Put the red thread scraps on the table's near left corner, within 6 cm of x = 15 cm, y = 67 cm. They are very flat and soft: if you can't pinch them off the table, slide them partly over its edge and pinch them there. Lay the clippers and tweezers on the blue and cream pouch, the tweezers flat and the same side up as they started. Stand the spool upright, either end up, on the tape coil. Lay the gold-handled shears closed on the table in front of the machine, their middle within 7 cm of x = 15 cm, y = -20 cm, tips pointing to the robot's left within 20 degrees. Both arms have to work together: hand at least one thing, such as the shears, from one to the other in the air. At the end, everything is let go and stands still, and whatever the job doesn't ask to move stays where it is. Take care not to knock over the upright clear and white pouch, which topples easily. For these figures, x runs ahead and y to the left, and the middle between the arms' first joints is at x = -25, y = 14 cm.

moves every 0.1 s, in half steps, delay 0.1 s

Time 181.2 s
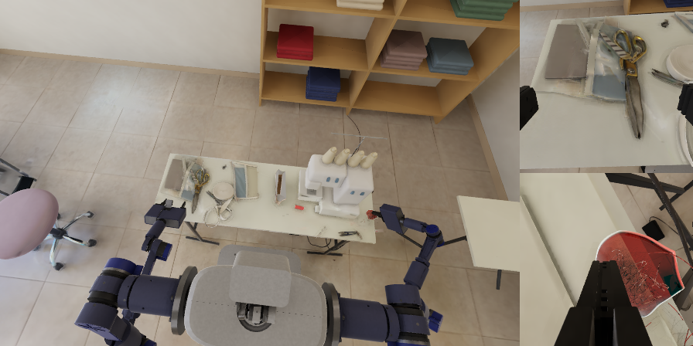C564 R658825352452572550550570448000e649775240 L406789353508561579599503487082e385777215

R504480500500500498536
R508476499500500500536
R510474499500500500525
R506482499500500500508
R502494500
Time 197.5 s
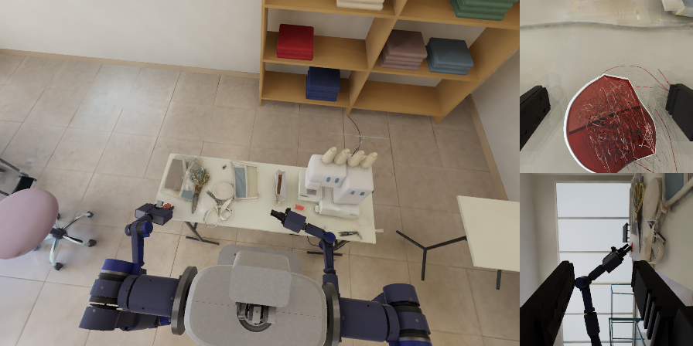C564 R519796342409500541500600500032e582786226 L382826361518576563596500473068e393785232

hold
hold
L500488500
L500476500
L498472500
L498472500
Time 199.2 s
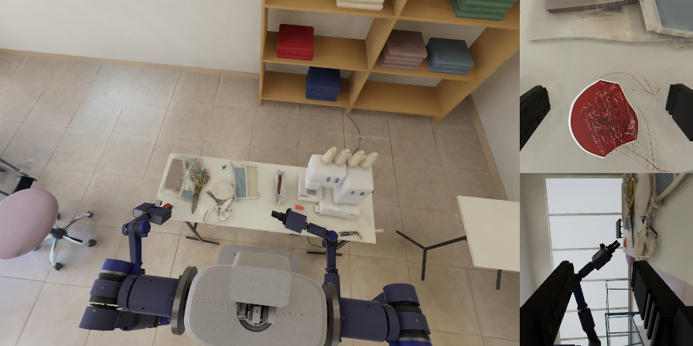C564 R522797340407511536509599495032e583786227 L383820359519576562596499472068e392785232

R547520487482494466500e516504514
R563528489475500461500e518504516
R581532491471506457500e518504518
R600534495470514453500e518504520
R616530497468524451500e520504520
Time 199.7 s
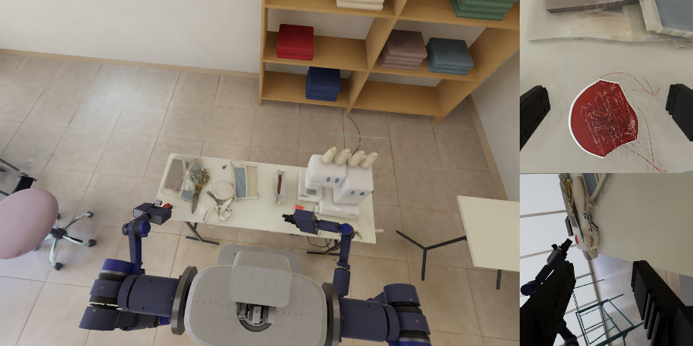C564 R541805337420553530544584470032e587788231 L383820359519576562596499472068e392785232

R631522497466534454500e520504520
R636514494471540455500e518502520
R636502491473544459500e518502518
R629492487478546464500e516502518
R615486487482544470500e514502515
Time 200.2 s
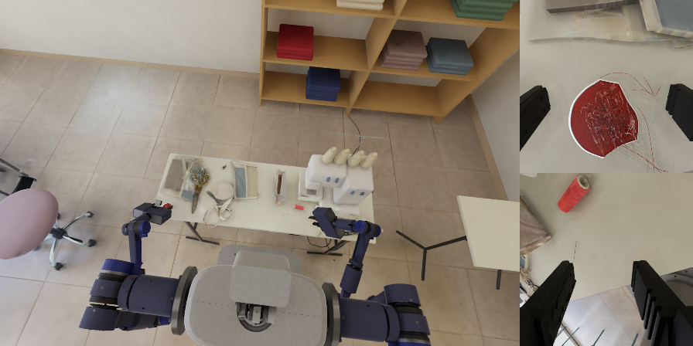C564 R577808335462586533551549430032e592788236 L383820359519576562596499472068e392785232

R595484485487540477500e513500511
R569486486492530483500e509500507
R539490491497518490500e504500504
R514496496500506496500e502500502
hold
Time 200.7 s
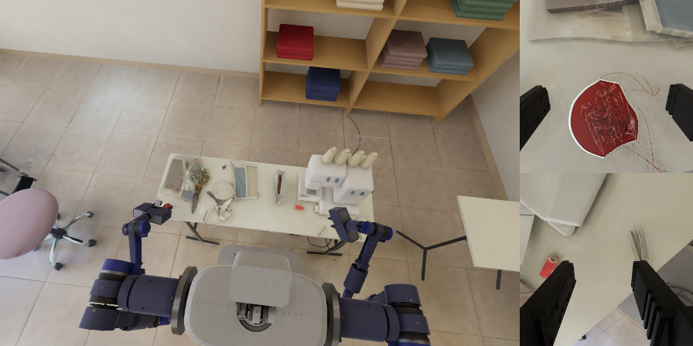C564 R593805332482592534538538416032e595788239 L383820359519576562596499472068e392785232

hold
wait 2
R504506500496502498500e506500503
R511522495489508491500e523500507
R525540487480516480500e545498509
R544554481474522469500e562496515
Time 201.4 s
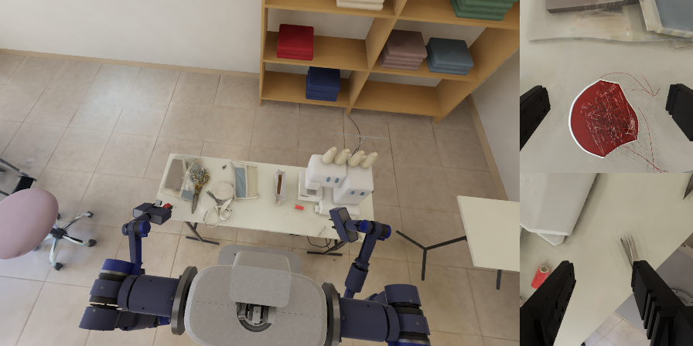C564 R596810331491596526534527410032e600788240 L383820359519576562596499472068e392785232

R566554478475524459500e574492518
R584546474480528450500e580488517
R596534475488528445500e580484517
R594520479494524448500e572484516
R579506485499518458500e556484514
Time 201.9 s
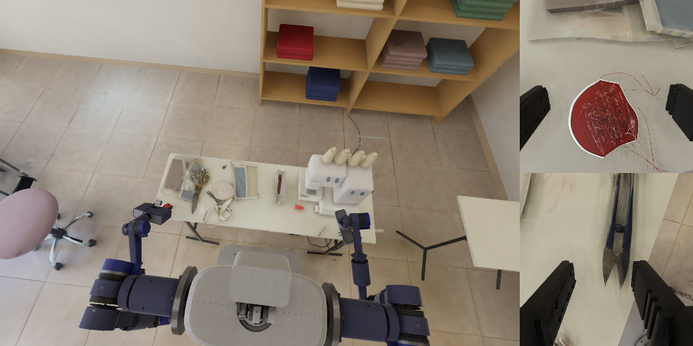C564 R618821324539592507514502401032e617786243 L383820359519576562596499472068e392785232

R549500492499510474500e533490508
R518500498499502490500e513496505
hold
hold
hold
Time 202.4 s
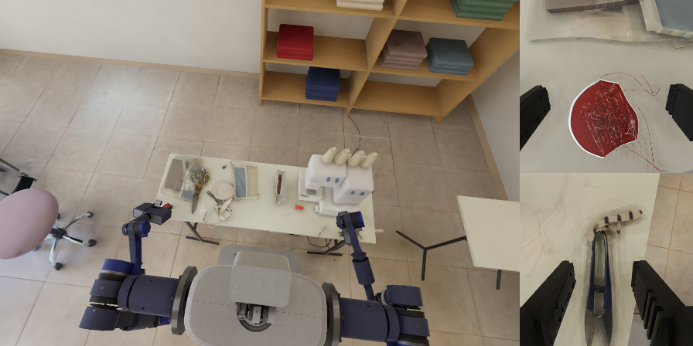C564 R624821323549587505510500400032e624784245 L383820359519576562596499472068e392785232

hold
R508508501
R518514502
R520516502
R518516502500502500500
R512510501
R504512500
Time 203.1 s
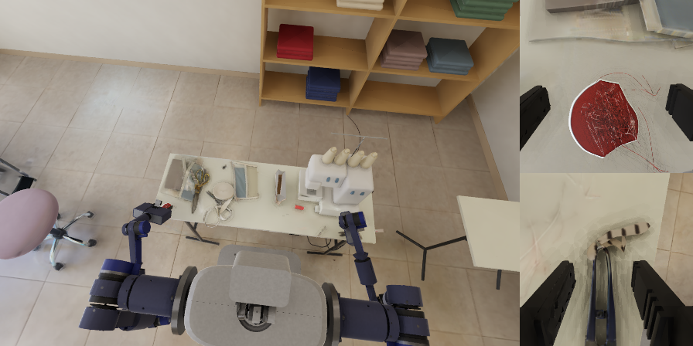C564 R629824324550587505509500400032e626784244 L383820359519576562596499472068e392785232

R500518500
R500516500
R500514500
R500512500
R500506500500500500468
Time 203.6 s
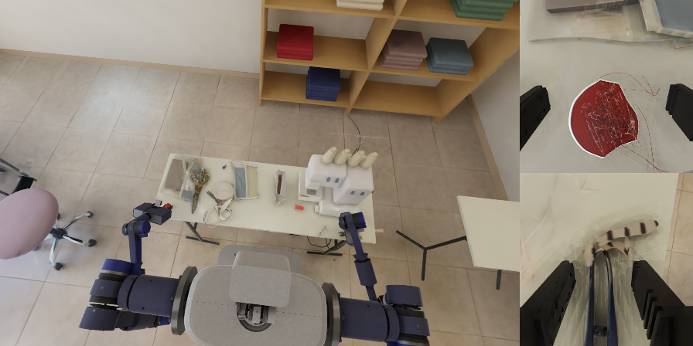C564 R629828324550587505509500400032e626784243 L383820359519576562596499472068e392785232

R500502500500500500468
R500500500500500500482
R496500498500500500491
R498496500500500500491
R500500500500500500491
